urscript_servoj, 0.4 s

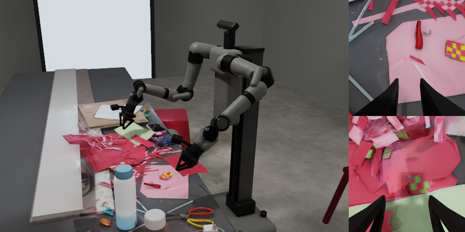R joints -7 3 0 -105 -4 86 -11, 535 -197 81, 42 3 -91, 7 -100 -1, 52. L joints -8 90 -23 -96 58 10 -33, 441 457 129, 56 -32 -77, -50 -87 0, 26. Camera 913 1701 841, -32 -88 -34, -94 34 0
servoj([-0.1211, 0.0544, -0.0067, -1.8295, -0.0760, 1.4947, -0.1854]) # right
rq_move(107) # right
servoj([-0.1429, 1.5787, -0.3996, -1.6774, 1.0075, 0.1699, -0.5755]) # left
rq_move(180) # left

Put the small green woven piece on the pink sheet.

servoj([-0.1481, 0.0645, 0.0230, -1.7091, 0.0349, 1.4057, -0.0858]) # right
rq_move(105) # right
rq_move(176) # left
